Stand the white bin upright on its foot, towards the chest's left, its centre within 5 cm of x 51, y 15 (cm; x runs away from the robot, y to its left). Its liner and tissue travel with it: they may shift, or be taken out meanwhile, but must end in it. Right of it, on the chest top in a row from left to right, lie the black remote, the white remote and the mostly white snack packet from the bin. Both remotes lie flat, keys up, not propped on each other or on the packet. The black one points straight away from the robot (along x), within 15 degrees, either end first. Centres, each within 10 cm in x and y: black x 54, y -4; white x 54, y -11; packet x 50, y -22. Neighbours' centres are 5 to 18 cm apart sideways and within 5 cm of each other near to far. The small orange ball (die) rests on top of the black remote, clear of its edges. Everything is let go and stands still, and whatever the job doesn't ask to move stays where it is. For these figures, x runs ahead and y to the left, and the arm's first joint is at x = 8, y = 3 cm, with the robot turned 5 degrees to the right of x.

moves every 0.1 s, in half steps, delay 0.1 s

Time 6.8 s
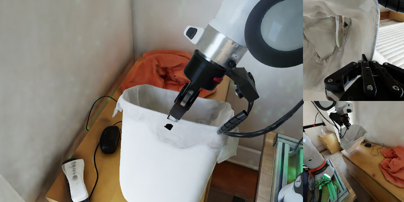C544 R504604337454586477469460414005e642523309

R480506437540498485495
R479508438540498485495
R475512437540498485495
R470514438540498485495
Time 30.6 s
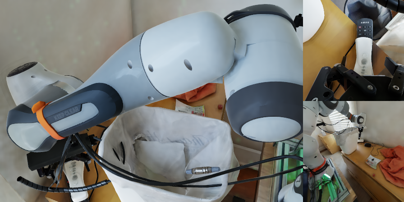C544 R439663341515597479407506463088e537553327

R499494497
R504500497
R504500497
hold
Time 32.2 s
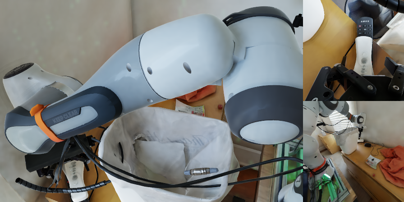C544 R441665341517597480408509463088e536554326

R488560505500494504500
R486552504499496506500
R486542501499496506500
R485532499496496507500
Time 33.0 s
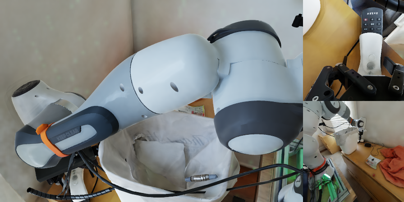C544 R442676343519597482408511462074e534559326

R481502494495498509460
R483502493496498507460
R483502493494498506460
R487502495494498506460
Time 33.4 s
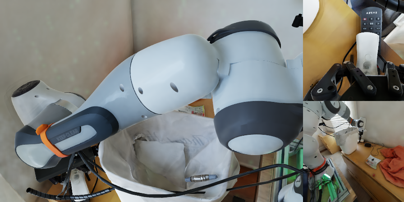C544 R441676342518597482408510461058e534559326

R490500497495500504460
R499452502
R507402508
R509406505
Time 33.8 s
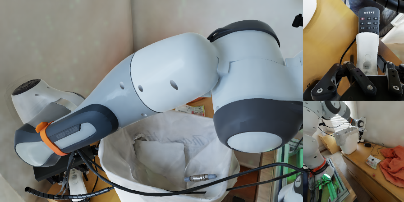C544 R439674343515597481408507461058e534558327

R517420502
R524452502
R529478502501498494490
R531490501502498492490
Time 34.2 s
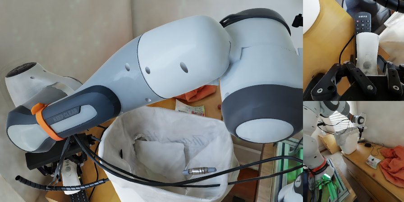C544 R437665343513597480408504461058e536554327

R531492501502498492490
R526490503501500494490
R519488503
R512488502
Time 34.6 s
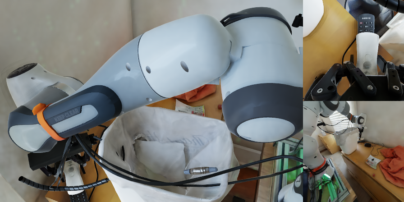C544 R440665343516597480408506461058e537554327

R506490501
R502496501
hold
R498504499
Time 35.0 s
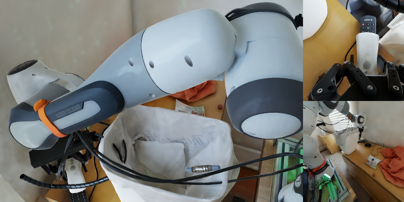C544 R441663343516597480408507461058e538552327

R498504499
R497504501
R495502502
R495502502
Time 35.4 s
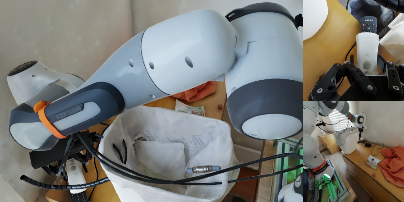C544 R442663343516597480408507461058e538552327

R495502502
R496502500
R496502500
R496502500
R496502500
R496502500
R496502500
R496502500
R499484515499490502490
R504464530499482502490
R521432562497464505490
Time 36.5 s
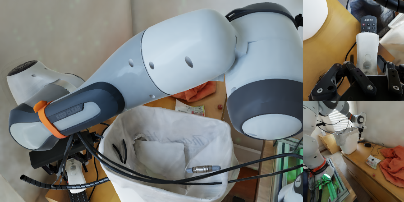C544 R441663344516597481409507459058e538551328

R543404585493450505490
R575396604488444505490
R602400614485442506490
R632428610483446507490
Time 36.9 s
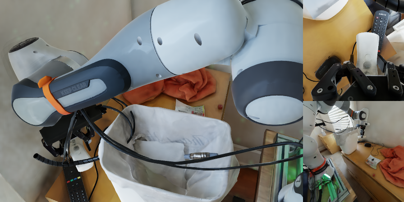C544 R448649362517597484424503436058e544545333

R653454599481450506490
R670480585481454506490
R676496575483456507490
R677512564485458510490
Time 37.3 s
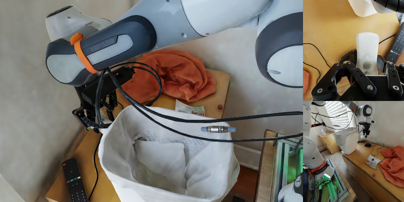C544 R467646377520596481437498422058e552536338

R680520554485460510490
R682530542488464509490
R681536534490466510490
R678548524494468511490
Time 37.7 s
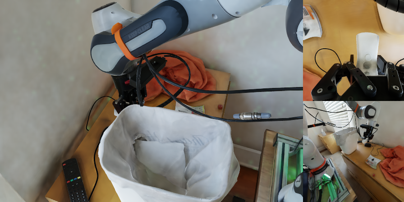C544 R492651389521596479451492413058e563528341

R676556515496468512490
R656578505496472512490
R640596498497474510490
R595604492498480508490
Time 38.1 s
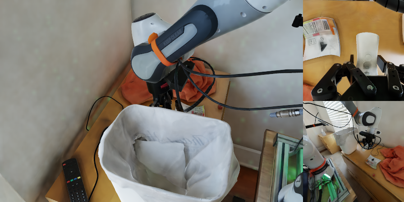C544 R515663393521596480462489408058e569525343

R558606490499486506490
R524584490499490506490
R505566491497494505490
R497542494497496505490
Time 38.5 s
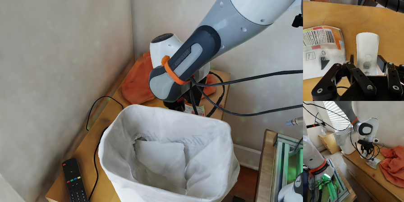C544 R523676392521596482467490406058e567526345

R494526494496498507490
R492512498496498507490
R492506498496498507490
R492504498496498507514
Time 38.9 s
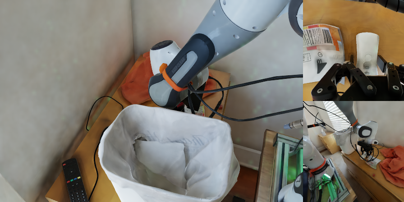C544 R523679392522596483467490406058e565528345

R493504496496498507507
R493504496496498507507
R496504498
hold
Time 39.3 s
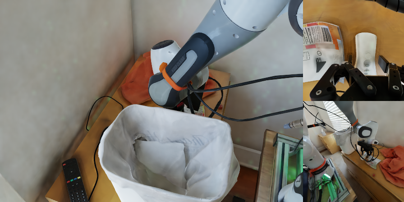C544 R522679392519596481468488406065e565528346

hold
hold
R502500496
R502500496
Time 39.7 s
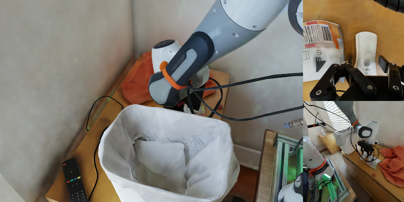C544 R522679392519596481468488406065e566528346

hold
R500484500
R497466501
R470428502499506497500
R443392501500510496500
R400388496499518493500
R371396490500524491500
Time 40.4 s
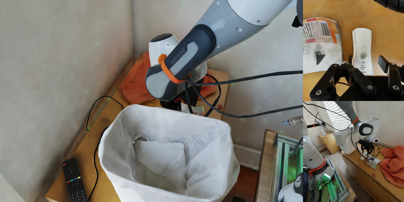C544 R512668392516596479463486408065e567527345

R354422480500528487507
R344446473501532485507
R339466465501534485514
R338478460503536486509
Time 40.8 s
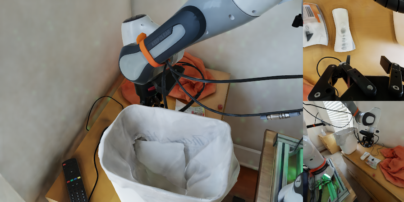C544 R492658387515596477452487413075e564528343

R340484452505538487508
R341482446505540487500
R344480436507540488500
R347478429509540487500
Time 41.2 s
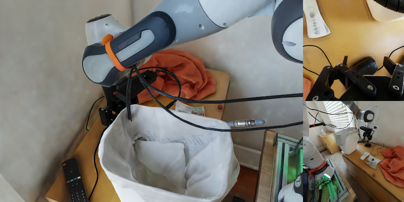C544 R466654377512597477434490425083e553536340

R355482419513542489500
R361488409515544490500
R380502403516544491500
R395514400516546491500
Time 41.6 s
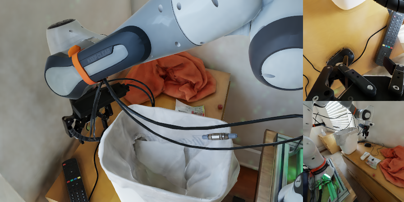C544 R448652364509598480422495438083e546542336

R421536407515544492500
R436552416516542495500
R455580440515532497500
R470600459513526498500
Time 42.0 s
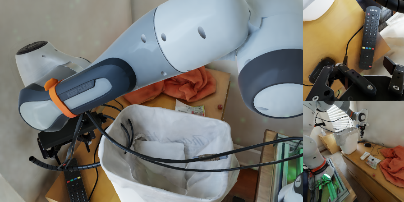C544 R439659349507598484411499454083e541548330

R480576482510518499500
R488546498508512498500
R492514502505508498500
R492494502503506499500
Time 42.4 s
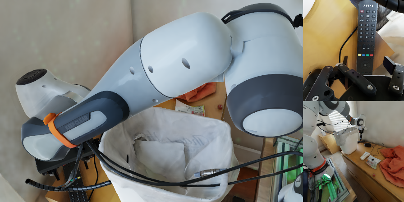C544 R437670347507599487409501459083e538552328

R492488502
R494490503
R496492503
R500496500
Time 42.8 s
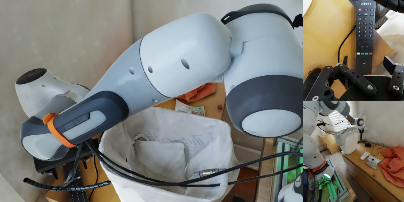C544 R436669347505599487408500461083e538552328

R504498497
R505500496
R504502497
hold
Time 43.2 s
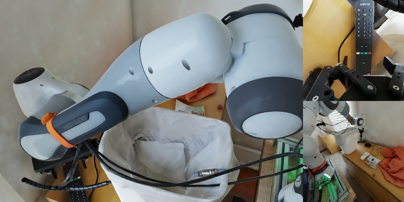C544 R436668347506599488408501461083e538552327

hold
R501504503
hold
hold
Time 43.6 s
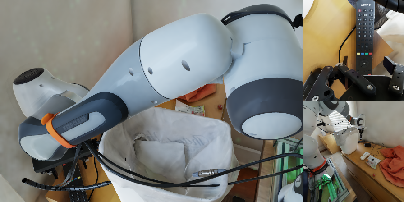C544 R436669347507599488408502461083e537553327

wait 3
R495506497504496502500
R491514495506492501500
R486532497508492502500
R484548500508492502500
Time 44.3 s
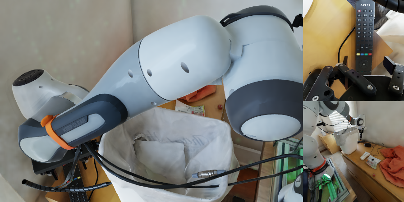C544 R436670346507599488408502460083e537554327

R487558507507492504500
R493560510507494504500
R495552509505494503500
R496540507504494505500
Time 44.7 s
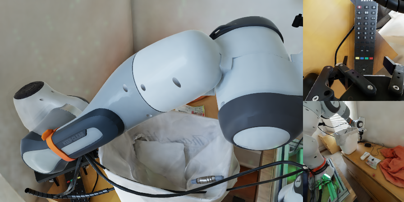C544 R436679346508599490409503459083e534558326

R494528503504494505500
R492518502502494505500
R493510501502494505460
R491504500502496505460
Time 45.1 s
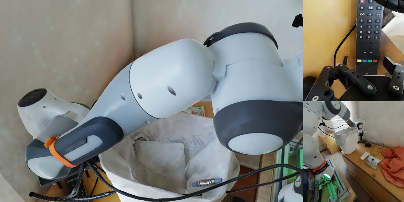C544 R436682346508599491409504459079e534560326

R491502500502496505460
R494500499500496504460
R494500499500496504460
R496500500501496503460
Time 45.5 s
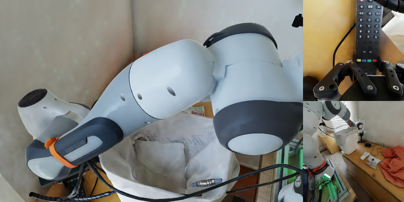C544 R435682346507599491409503458049e533560326

R497500501501498503460
R501500503502498501460
R508450507
R514402512
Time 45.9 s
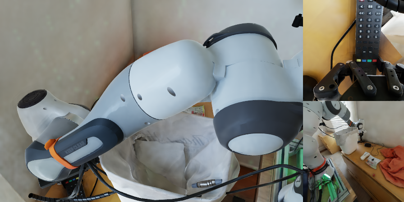C544 R435682346506599492410502457049e534559326

R515404510
R520420504
R530450500496502495490
R530476498497502494490
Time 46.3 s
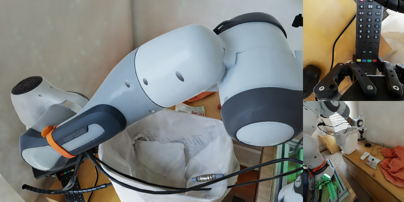C544 R432671348503600492410499456049e536555327

R531488497498502492490
R527488496499502493490
R521486495
R513484498
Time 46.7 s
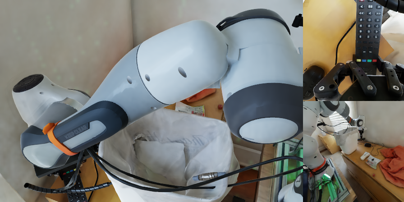C544 R435671348506599491410501457049e537554327

R508488498
R504494500
hold
hold
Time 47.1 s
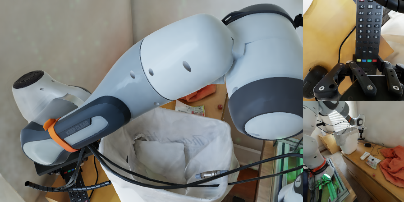C544 R437669347506599491410502457049e538552327

R497504501
R496504503
R495502502
R495502502
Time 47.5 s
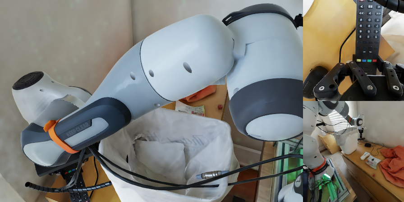C544 R437669347507599492410503457049e538552326

R495502502
R495502502
R495502502
R495502502
R495502502
R495502502
R495502502
R495502502
R495502502
R493490510500494500490
R488476518502490501490
R488454539503480499490
R491436554502472496490
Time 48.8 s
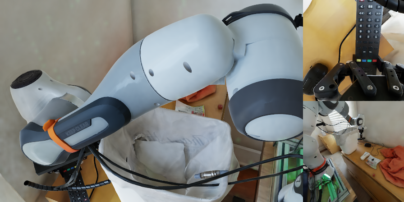C544 R435667349506600494411503455049e538552327

R504430573501462498490
R514428587498458499490
R545442602494452503490
R570452611490446506490
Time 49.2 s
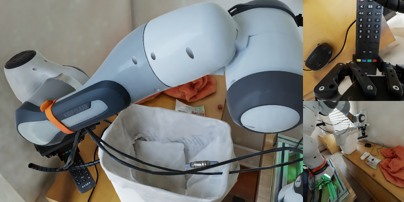C544 R434658363506600498421504439049e539550331

R605470609482444508490
R630486600478446511490
R650498572472450514490
R661502546468452517490
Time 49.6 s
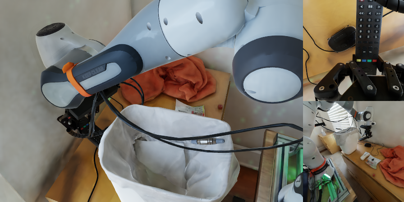C544 R449656384505600494439498421049e546544340

R671502511465458518490
R675500488467462519490
R678500460470468518490
R677498441470472518490
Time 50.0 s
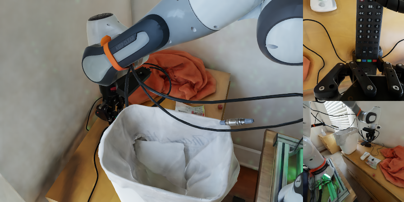C544 R473659391504598479455483412049e557534346

R675502424473478517490
R671506415475480516490
R655530415480484516490
R639554416483488516490
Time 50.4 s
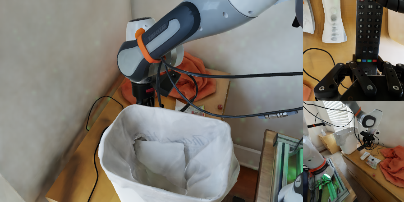C544 R497663384503594467465470411049e567527346

R597574434488492514490
R560584453494496511490
R528568470497498510490
R509554480498498508490
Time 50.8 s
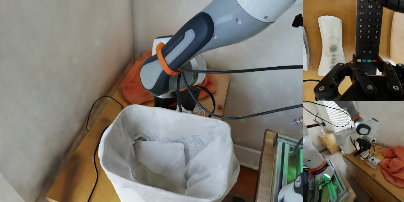C544 R509674377501593463468465412049e569526346

R500534487499498506490
R500520491499498506490
R498508492498500508490
R497502494498500508490
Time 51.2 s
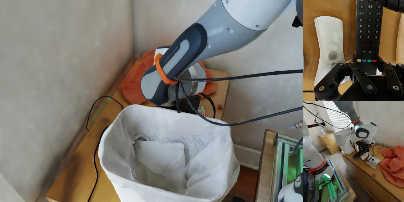C544 R510679376501593463469466411049e567528348

R497500494498500508514
R497500494499500506509
R497500494499500506509
R499500493
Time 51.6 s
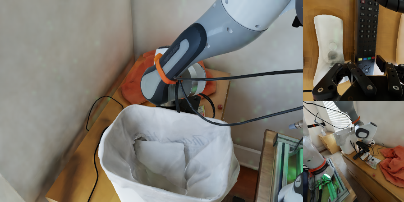C544 R509679376500593463469465412057e567528348

R503500495
R507500495
R506500497
R505498496
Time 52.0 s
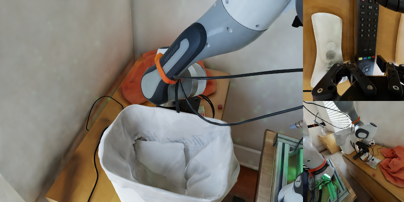C544 R509679376499593463470464412057e567528348

R502496496
R501496498
R500496500
R501478503
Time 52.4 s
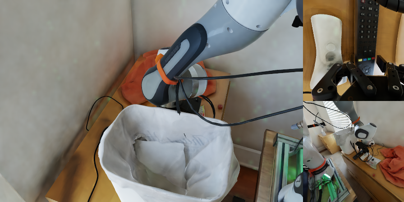C544 R509679375499593463470464412057e568527348

R501462507
R520430534502514496500
R542404557504528493500
R580412588508550486500
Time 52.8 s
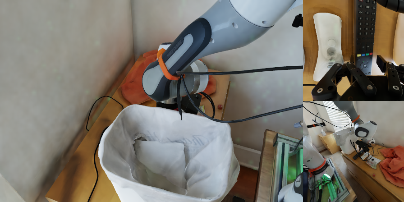C544 R509673379495594465466465413058e572525347

R608432608510568482500
R627458614508578477491
R636478614509582475491
R634490613510584473484
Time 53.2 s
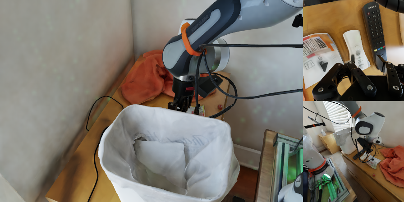C544 R525664397490596472434473430048e582520346

R630494613510584473490
R631492612508586473492
R632490610508586473500
R635492607506588472500
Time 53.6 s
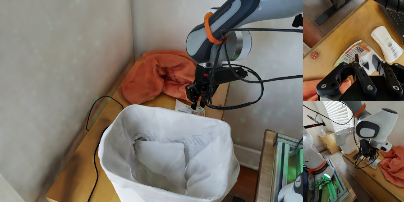C544 R545663414491598480408484464038e588519348

R636496605507590470500
R611544581505574473500
R583592556503556477500
R549590536501534482500
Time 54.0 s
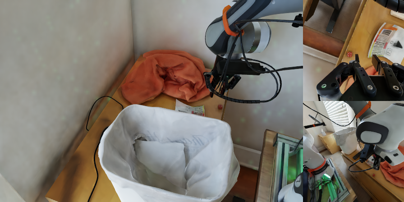C544 R562665426493599486400493503037e589520351

R525574520499518486500
R508544515499510488500
R497520519499506493500
R493508521500506496500
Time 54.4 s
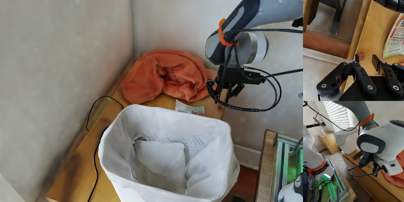C544 R566673426497599486400498509037e584523356

R495504522500504496500
R498506517
R500508509
R502508501
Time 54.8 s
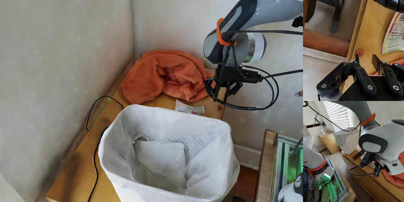C544 R566674429498599487401499511037e583524357

R500504496
R498500495
R498496495
R499496497
